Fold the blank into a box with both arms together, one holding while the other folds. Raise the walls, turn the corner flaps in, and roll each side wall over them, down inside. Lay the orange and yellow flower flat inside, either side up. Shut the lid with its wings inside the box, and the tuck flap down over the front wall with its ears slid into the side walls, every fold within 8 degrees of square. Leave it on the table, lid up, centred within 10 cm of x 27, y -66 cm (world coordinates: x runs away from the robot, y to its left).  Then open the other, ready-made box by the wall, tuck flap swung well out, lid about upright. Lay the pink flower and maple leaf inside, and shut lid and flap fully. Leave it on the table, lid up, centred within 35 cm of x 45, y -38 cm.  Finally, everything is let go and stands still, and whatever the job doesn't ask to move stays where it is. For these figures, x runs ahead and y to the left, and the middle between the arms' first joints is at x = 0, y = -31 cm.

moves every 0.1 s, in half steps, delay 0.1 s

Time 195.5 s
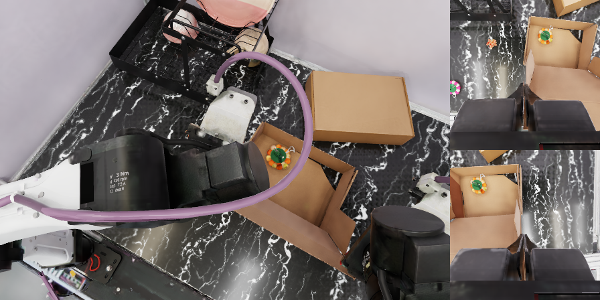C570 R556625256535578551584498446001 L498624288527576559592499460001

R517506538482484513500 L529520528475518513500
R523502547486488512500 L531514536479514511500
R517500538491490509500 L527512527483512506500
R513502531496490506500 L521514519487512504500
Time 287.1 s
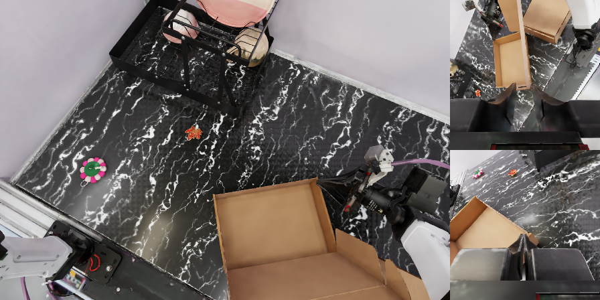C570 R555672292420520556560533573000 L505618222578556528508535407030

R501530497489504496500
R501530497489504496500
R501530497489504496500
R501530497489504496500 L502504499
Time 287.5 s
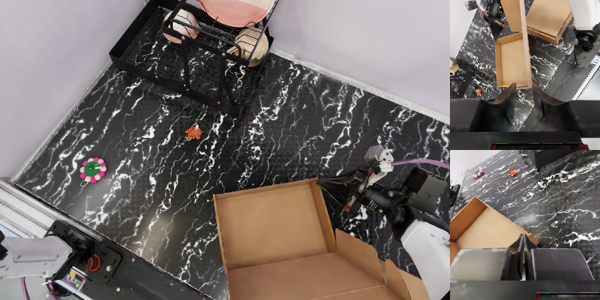C570 R555672292420520556560533573000 L505618223578556529509535407030

R501530497489504496500 L501504497
R501530497489504496500 L501504497
R501530497489504496500 L502504499
R501530497489504496500 L502502499
R501530497489504496500
R501530497489504496500 L502502499
R501530497489504496500 L501502497
R501530497489504496500 L501502497
R501530497489504496500 L502502499
R501530497489504496500
R501530497489504496500
R501530497489504496500
R501530497489504496500
R501530497489504496500 L476512510496500502537
R501530497489504496500 L451524522492498502537
R501530497489504496500 L428534534487498502526
R501530497489504496500 L436520528487498500500
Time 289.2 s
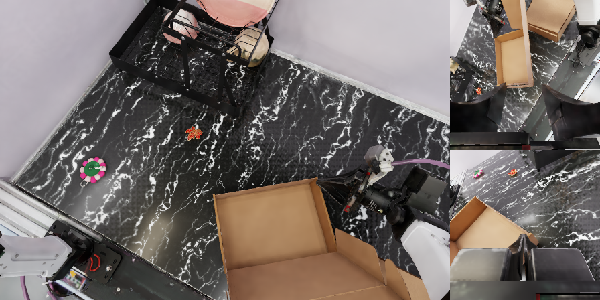C570 R555672292420520556560533573000 L500622226576558530509536407066

R501530497489504496500 L436512525482498496500
R501530497489504496500 L436520521480498496500
R501530497489504496500 L422544528481498503500
R501530497489504496500 L440532519484500504500
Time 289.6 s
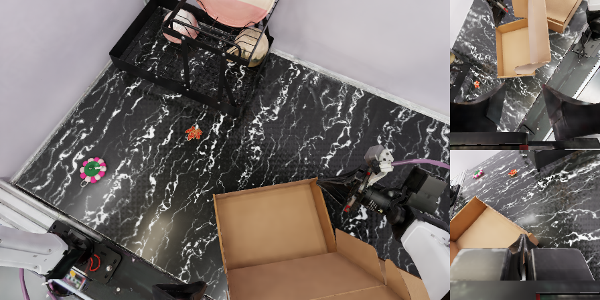C570 R555672292420520556560533573000 L492623230577558528511531406066

R501530497489504496500 L440526519482500500500
R501530497489504496500 L435532521483500502500
R501530497489504496500 L419550529485500505500
R501530497489504496500 L436536521487500504500
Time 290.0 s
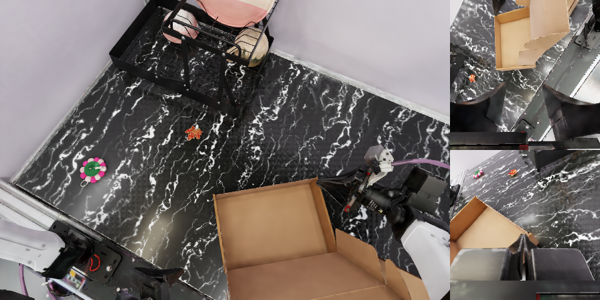C570 R555672292420520556560533573000 L483626235577559525512525404066

R501530497489504496500 L434534520487500504500
R501530497489504496500 L432542521486500507500
R501530497489504496500 L416558529487500509500
R501530497489504496500 L431544523488500508500
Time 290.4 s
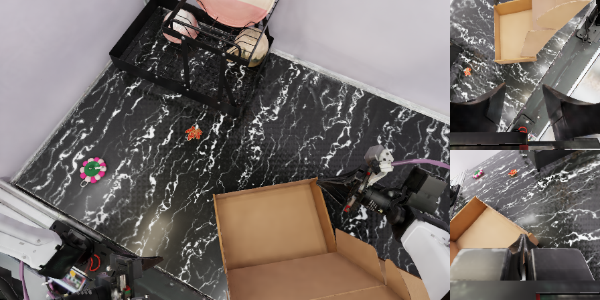C570 R555672292420520556560533573000 L474629239578559522513519403066

R501530497489504496500 L459542538491500509500
R501530497489504496500 L487550554494500510500
R501530497489504496500 L500564572496500513500
R501530497489504496500 L503550546498508510500
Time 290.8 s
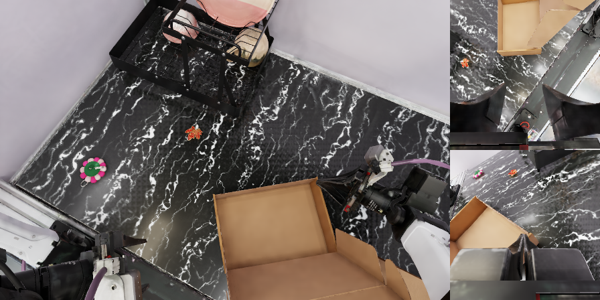C570 R555672292420520556560533573000 L467633248576561523519513403066

R501530497489504496500 L510538533496518504500
R501530497489504496500 L515534530496522500500
R501530497489504496500 L516546555494516501500
R501530497489504496500 L513536536496516502500
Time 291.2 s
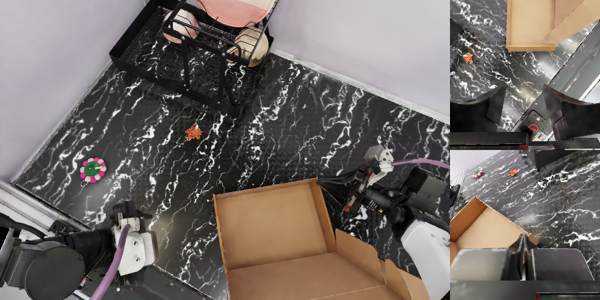C570 R555672292420520556560533573000 L467641261572564526523512404066

R501530497489504496500 L521532530496522500500
R501530497489504496500 L524530530496526497500
R501530497489504496500 L524544553495520498500
R501530497489504496500 L519538538496518500500
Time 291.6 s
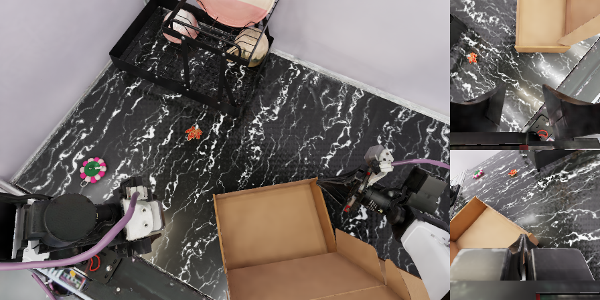C570 R555672292420520556560533573000 L467644271572564526525511404066

R501530497489504496500 L526534530496522497500
R501530497489504496500 L529532535496524496500
R501530497489504496500 L528540555495518494500
R501530497489504496500 L521534543496514496500
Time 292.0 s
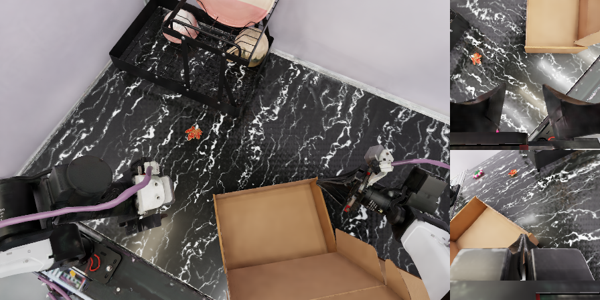C570 R555672292420520556560533573000 L469648278572566523523509403066

R501530497489504496500 L525534537497518495500
R501530497489504496500 L526530538496520493500
R501530497489504496500 L524532557497516490500
R501530497489504496500 L520528544496514493500
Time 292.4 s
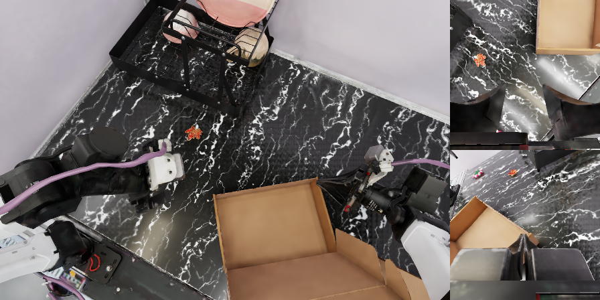C570 R555672292420520556560533573000 L471654288570568521523507403066

R501530497489504496500 L522528540498516492500
R501530497489504496500 L524524544498516492500
R501530497489504496500 L524532562498514492500
R501530497489504496500 L520524548496512493500
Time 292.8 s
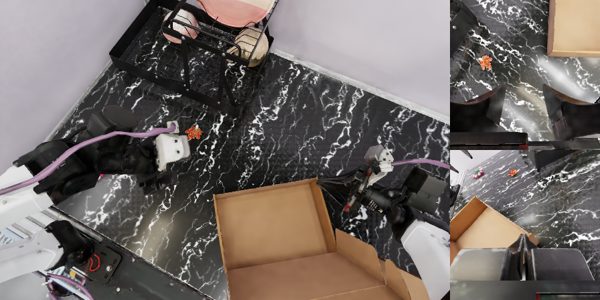C570 R555672292420520556560533573000 L471662299569570519523504403066

R501530497489504496500 L525510550501514488500
R501530497489504496500 L533498557504514485500
R501530497489504496500 L534502577504512485500
R501530497489504496500 L529502557503510487500
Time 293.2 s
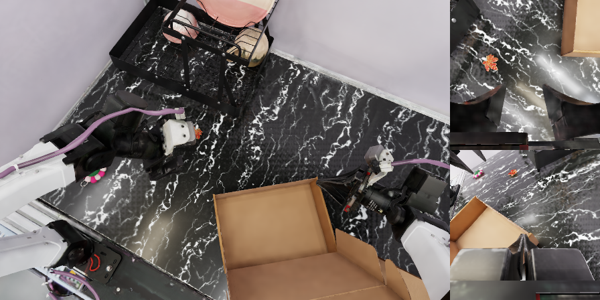C570 R555672292420520556560533573000 L472667306568571517523502403066

R501530497489504496500 L528504555503512487500
R501530497489504496500 L529502557503512487500
R501530497489504496500 L531506572501510488500
R501530497489504496500 L524506557501508488500
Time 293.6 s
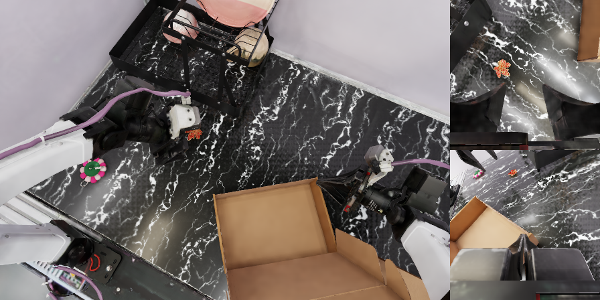C570 R555672292420520556560533573000 L474671316568571517523501403066

R501530497489504496500 L522504545501510488500
R501530497489504496500 L522496536501510488500
R501530497489504496500 L525494537501510488500
R501530497489504496500 L521496532501510488500
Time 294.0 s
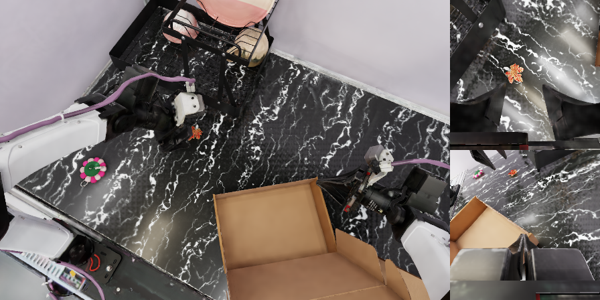C570 R555672292420520556560533573000 L475675325568571517523500403066

R501530497489504496500 L518496522499510489500
R501530497489504496500 L518494518499510489500
R501530497489504496500 L517492516499510489500
R501530497489504496500 L518492513499510489500
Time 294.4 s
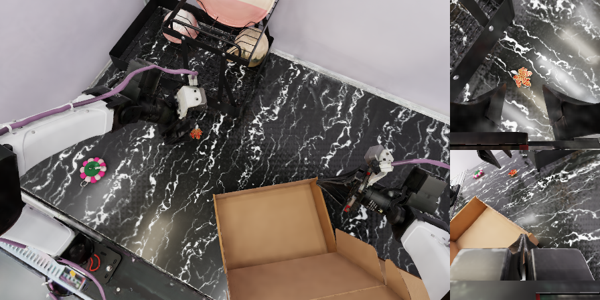C570 R555672292420520556560533573000 L476677330568571516523500403066

R501530497489504496500 L515492513499508489500
R501530497489504496500 L515492513500508491500
R501530497489504496500 L515490508500508491500
R501530497489504496500 L515488504500508491500
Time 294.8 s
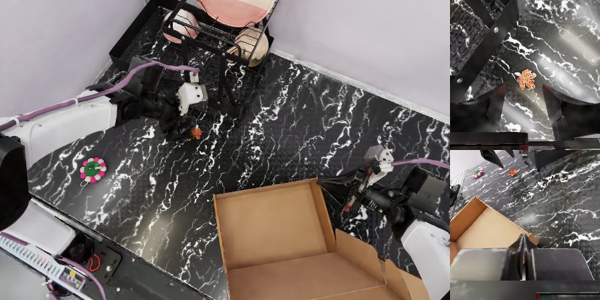C570 R555672292420520556560533573000 L476678332568571516523500403066

R501530497489504496500 L513486500499508489500
R501530497489504496500 L513488498499508489500
R501530497489504496500 L513486498499508489500
R501530497489504496500 L513488498500508491500
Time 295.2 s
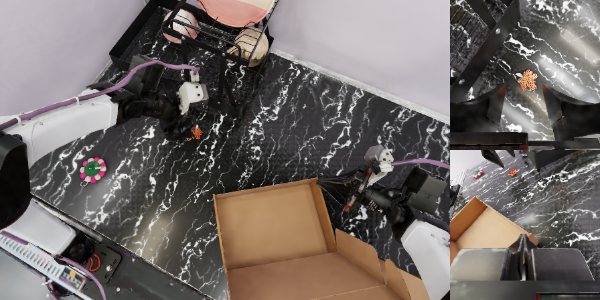C570 R555672292420520556560533573000 L477678332569571516523500403066

R501530497489504496500 L513488498500508491500
R501530497489504496500 L510492497499506494500
R501530497489504496500 L505496497
R501530497489504496500
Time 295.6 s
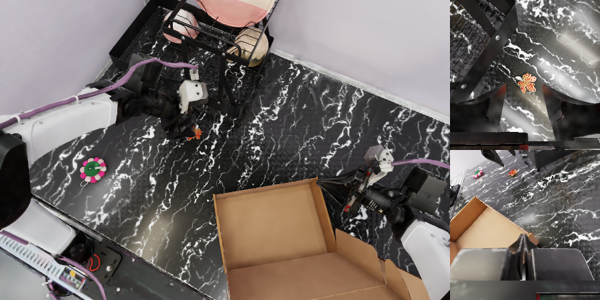C570 R555672292420520556560533573000 L478676332572568513520499402066

R501530497489504496500
R501530497489504496500
R501530497489504496500
R501530497489504496500 L501520497
R501530497489504496500 L504536494
R501530497489504496500 L504548491
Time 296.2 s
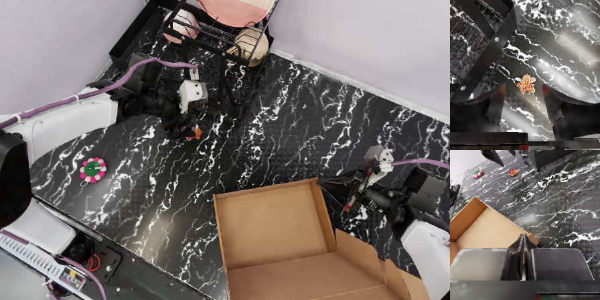C570 R555672292420520556560533573000 L479677333573567514519499402066

R501530497489504496500 L502548486
R501530497489504496500 L497550481
R501530497489504496500 L496546484
R501530497489504496500 L495544485
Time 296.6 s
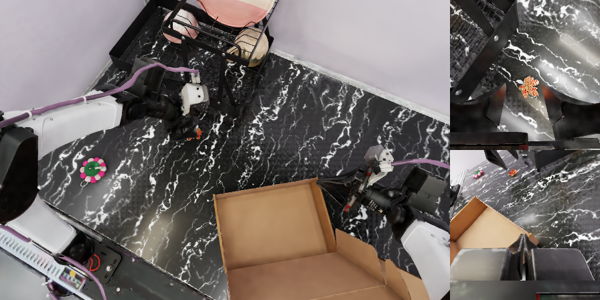C570 R555672292420520556560533573000 L479681333573567514519500402066

R501530497489504496500 L494538483
R501530497489504496500 L494536483496498504500
R501530497489504496500 L496536482
R501530497489504496500 L493540481496498504500
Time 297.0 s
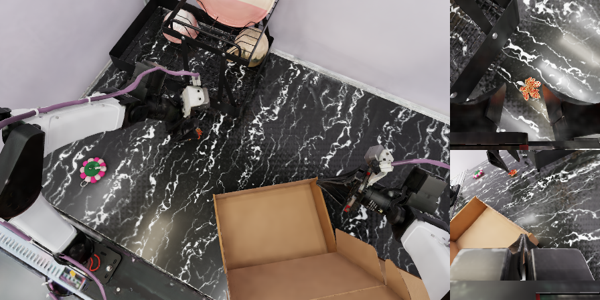C570 R555672292420520556560533573000 L480683334574566515519501402066

R501530497489504496500 L492544479494498505500
R501530497489504496500 L491538478494498505500
R501530497489504496500 L492530479496498504500
R501530497489504496500 L492524479496498504500
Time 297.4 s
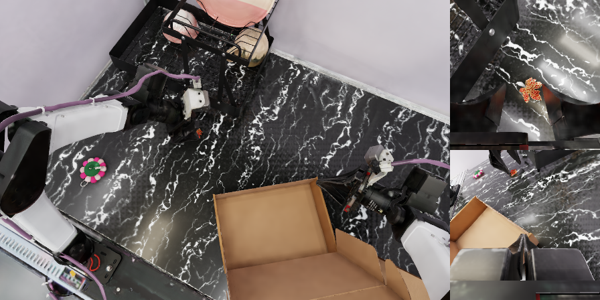C570 R555672292420520556560533573000 L479686334573566515519501402066

R501530497489504496500 L492522479496498504500
R501530497489504496500 L494522479494498505500
R501530497489504496500 L492522479494498505500
R501530497489504496500 L493520481494498505500
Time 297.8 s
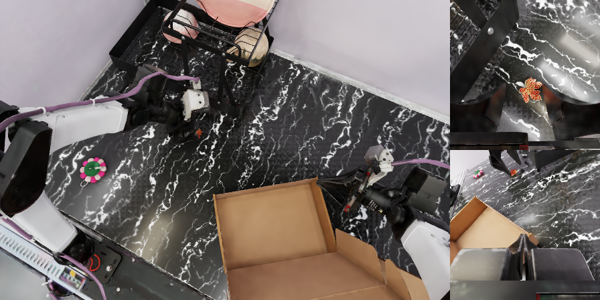C570 R555672292420520556560533573000 L479687333573567514519500402066

R501530497489504496500 L496514487
R501530497489504496500 L497506495
R501530497489504496500
R501530497489504496500 L496502497
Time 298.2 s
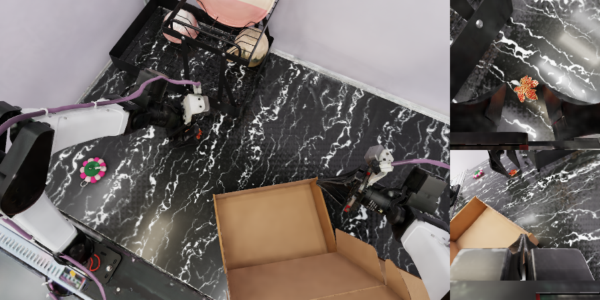C570 R555672292420520556560533573000 L479688331573567514519500402066

R501530497489504496500 L496502497
R501530497489504496500 L496502497
R501530497489504496500 L496502497
R501530497489504496500 L496502497
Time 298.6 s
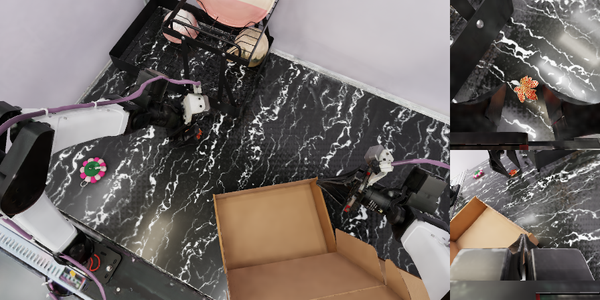C570 R555672292420520556560533573000 L479688331573567514519499402066

R501530497489504496500 L496502497
R501530497489504496500 L496502497
R501530497489504496500 L496502497
R501530497489504496500 L496502497
R501530497489504496500 L496502497
R501530497489504496500 L496502497
R501530497489504496500 L496502497
R501530497489504496500 L496502497
R501530497489504496500 L496502497
R501530497489504496500 L496502497
R501530497489504496500 L496502497498500501460
R501530497489504496500 L496502497498500501460
R501530497489504496500 L500502496497500499467
R501530497489504496500 L500502496499500498481
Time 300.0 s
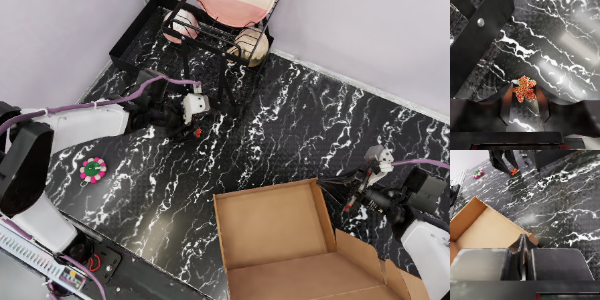C570 R555672292420520556560533573000 L479688332572568515520500402042

R501530497489504496500 L501502497499500498481
R501530497489504496500 L501502497497500499481
R501530497489504496500
R501530497489504496500
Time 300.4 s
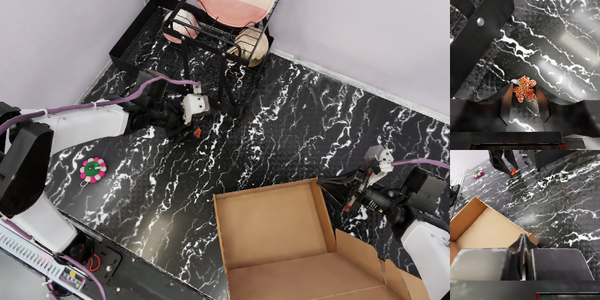C570 R555672292420520556560533573000 L479688331572568515520500402042

R501530497489504496500
R501530497489504496500
R501530497489504496500
R501530497489504496500
R501530497489504496500
R501530497489504496500
R501530497489504496500 L507464492
R501530497489504496500 L513426487
R501530497489504496500 L539404458
R501530497489504496500 L570384438506502499490
R501530497489504496500 L599366435518502496490
R501530497489504496500 L581386469521500492490
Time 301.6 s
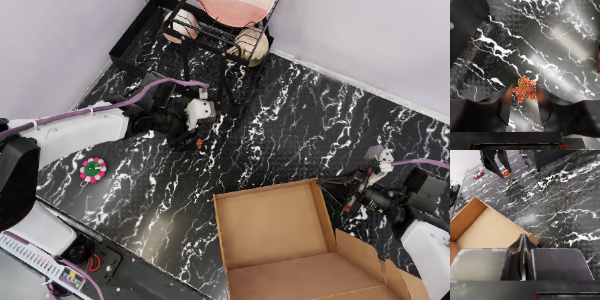C570 R555672292420520556560533573000 L482683320568573506519491402042

R501530497489504496500 L576390478521494492490
R501530497489504496500 L575392476519490493490
R501530497489504496500 L593380458521492492490
R501530497489504496500 L583386470522496487490
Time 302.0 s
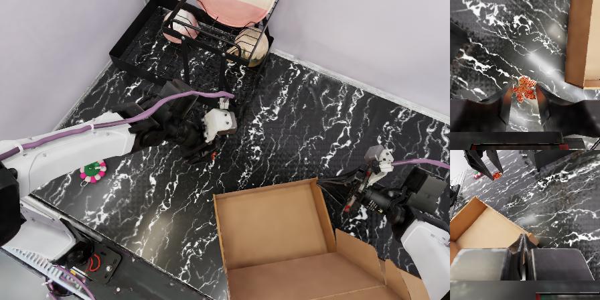C570 R555672292420520556560533573000 L492675309565576505518491402042

R501530497489504496500 L576400478521494485490
R501530497489504496500 L565424488520490486490
R501530497489504496500 L574434479518490487490
R501530497489504496500 L591434463519494484490
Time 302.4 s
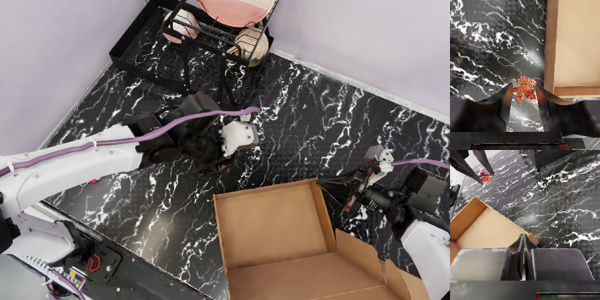C570 R555672292420520556560533573000 L500668299563577506518493402042

R501530497489504496500 L598440462518494482490
R501530497489504496500 L596448468518492482490
R501530497489504496500 L578454490516492483490
R501530497489504496500 L580452489516492483490
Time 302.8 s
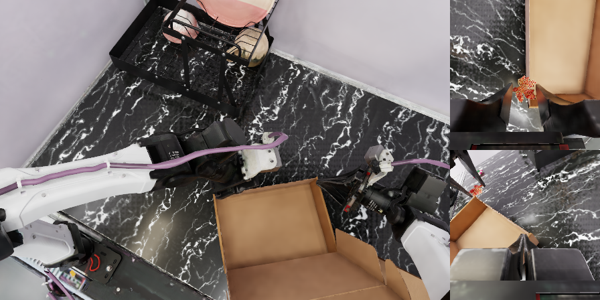C570 R555672292420520556560533573000 L509667288562578506517494402042

R501530497489504496500 L589446485517492480490
R501530497489504496500 L600444472516494479490
R501530497489504496500 L586448479514496479490
R501530497489504496500 L584450476513496480490
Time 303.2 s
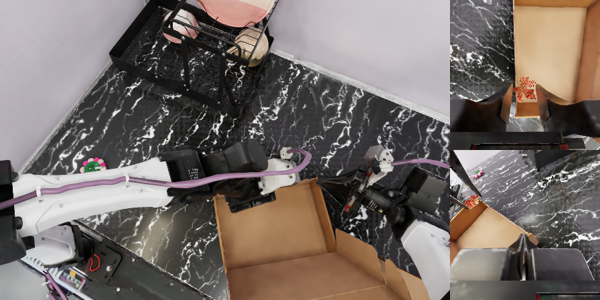C570 R555672292420520556560533573000 L517668281561579507517496402042

R501530497489504496500 L585450478513494480490
R501530497489504496500 L598448467514494479490
R501530497489504496500 L585450473514496479490
R501530497489504496500 L570480492512496479490
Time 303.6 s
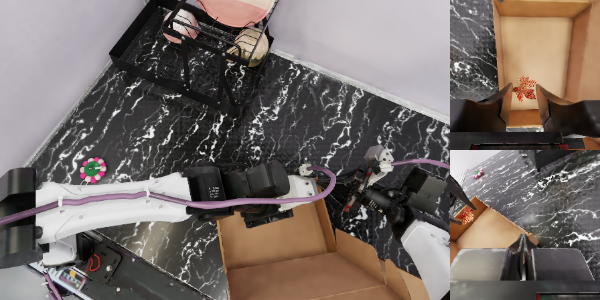C570 R555672292420520556560533573000 L524668273560580508517496402042

R501530497489504496500 L556508519512494479490
R501530497489504496500 L554510531511492477490
R501530497489504496500 L554528531511494477490
R501530497489504496500 L553528530511496477490
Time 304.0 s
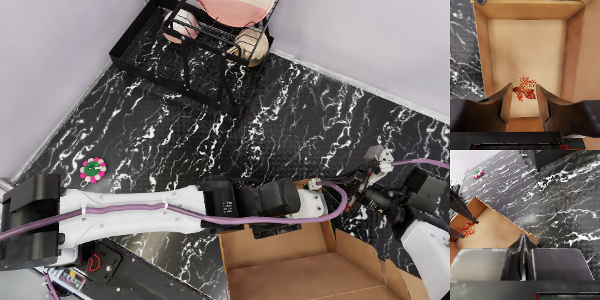C570 R555672292420520556560533573000 L527675270558581508517497402042

R501530497489504496500 L555524530512496474490
R501530497489504496500 L555502529512496474490
R501530497489504496500 L552494528513496473490
R501530497489504496500 L552486528513496473490
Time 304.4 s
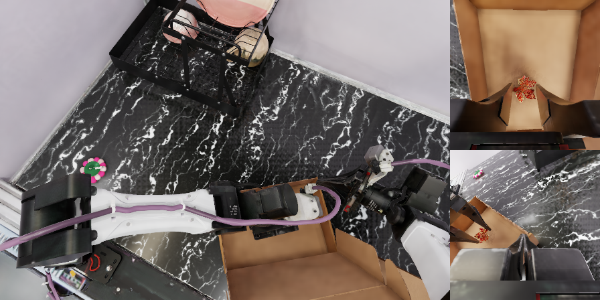C570 R555672292420520556560533573000 L528684270558581508518497402042

R501530497489504496500 L549488527512496474490
R501530497489504496500 L546492526511498477490
R501530497489504496500 L544486525511498477490
R501530497489504496500 L543482523511498477490
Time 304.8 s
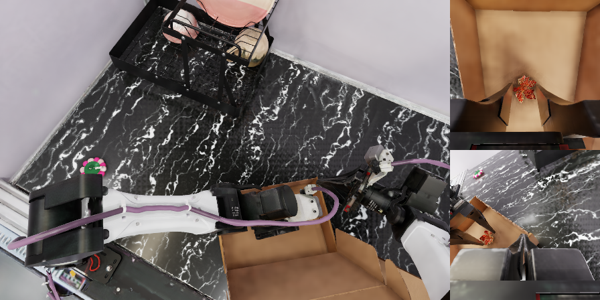C570 R555672292420520556560533573000 L530687271559580508518497402042

R501530497489504496500 L541482524511498477490
R501530497489504496500 L538488523512498479490
R501530497489504496500 L536492522511498481490
R501530497489504496500 L533496521511498481490
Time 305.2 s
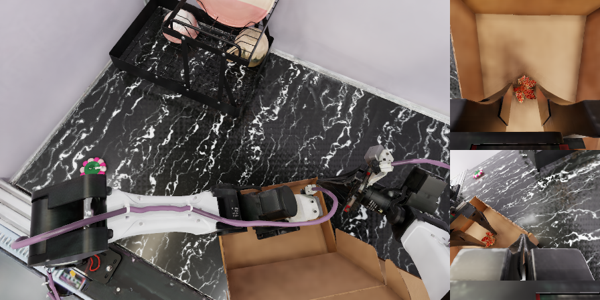C570 R555672292420520556560533573000 L531688271562578509518497402042

R501530497489504496500 L530496523510498484490
R501530497489504496500 L526494521511498486490
R501530497489504496500 L524494521510498488490
R501530497489504496500 L521494521510498488490
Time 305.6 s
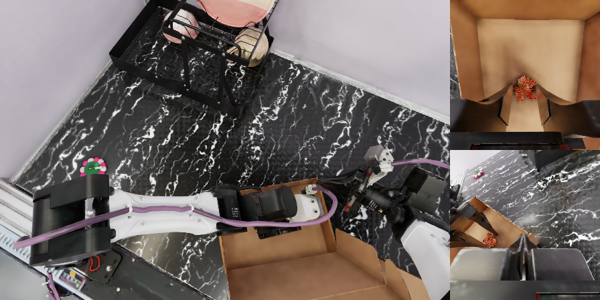C570 R555672292420520556560533573000 L532688271563577509518497402041

R501530497489504496500 L521494521510498488490
R501530497489504496500 L519494520508498489490
R501530497489504496500 L515494517507498492490
R501530497489504496500 L513494516507498492490
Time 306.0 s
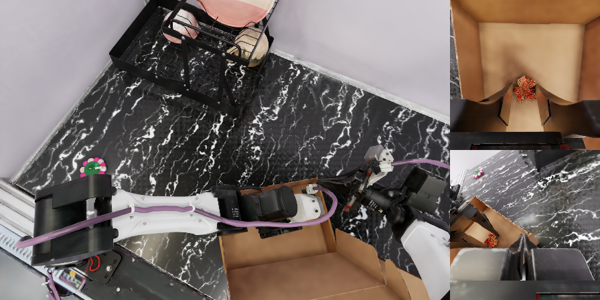C570 R555672292420520556560533573000 L533688272565575510518497402041

R501530497489504496500 L511494513506498495490
R501530497489504496500 L507494510504500496490
R501530497489504496500 L505494506
R501530497489504496500 L502494504
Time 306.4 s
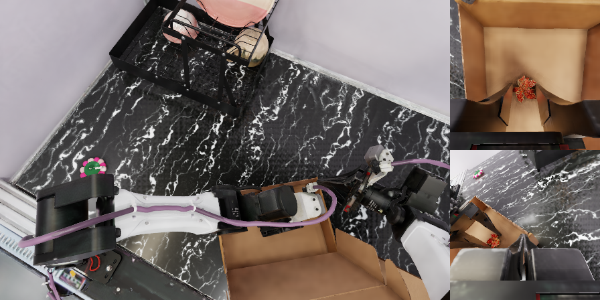C570 R555672292420520556560533573000 L535688274566574513519499402041

R501530497489504496500 L501494502
R501530497489504496500 L501494497
R501530497489504496500 L501494497
R501530497489504496500 L501494497
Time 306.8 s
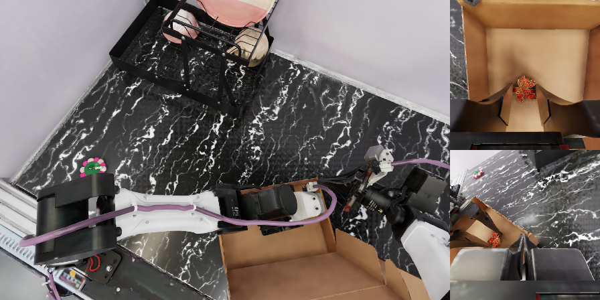C570 R555672292420520556560533573000 L535688274567573513519500402041

R501530497489504496500 L501494497
R501530497489504496500 L501494497
R501530497489504496500 L501494497
R501530497489504496500 L501494497
R501530497489504496500 L501494497
R501530497489504496500 L501494497
R501530497489504496500 L501496497
R501530497489504496500 L501496497
R501530497489504496500 L501496497
R501530497489504496500 L501496497500500500517
R501530497489504496500 L501496497500500500517
R501530497489504496500 L502496499500500500515
R501530497489504496500 L501496497
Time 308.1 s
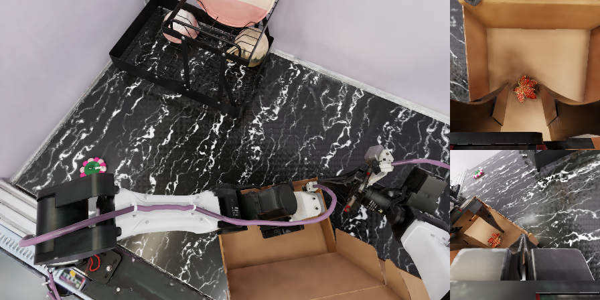C570 R555672292420520556560533573000 L534688274566574513519500402057

R501530497489504496500 L501496497
R501530497489504496500 L501496497
R501530497489504496500 L501496497
R501530497489504496500 L501496497
R501530497489504496500 L502496499
R501530497489504496500 L502496499
R501530497489504496500 L500496500
R501530497489504496500
R501530497489504496500
R501530497489504496500
R501530497489504496500 L502496499
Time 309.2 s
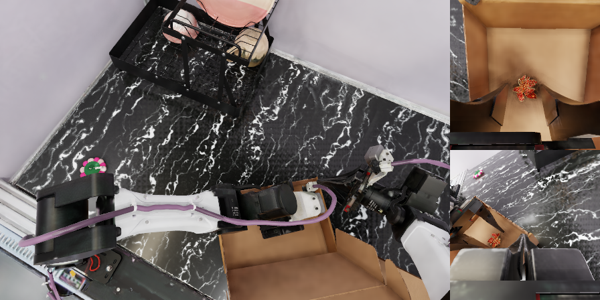C570 R555672292420520556560533573000 L534688274566574513519500402057

R501530497489504496500 L503496501
R501530497489504496500 L503496501
R501530497489504496500 L503496501
R501530497489504496500 L504496500
R501530497489504496500 L504496500
R501530497489504496500 L503496501
R501530497489504496500 L505496502
R501530497489504496500 L504496500
R501530497489504496500 L504496500
R501530497489504496500 L504496500
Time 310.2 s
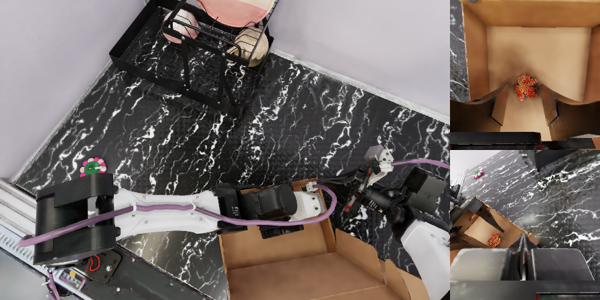C570 R555672292420520556560533573000 L534688274566574513519500402057

R501530497489504496500 L505496502
R501530497489504496500 L505496502
R501530497489504496500 L505496502
R501530497489504496500 L504496500
R501530497489504496500 L504498500
R501530497489504496500
R501530497489504496500
R501530497489504496500 L495452503499500498529
R501530497489504496500 L486404503499500498529
R501530497489504496500 L477374516501500497521
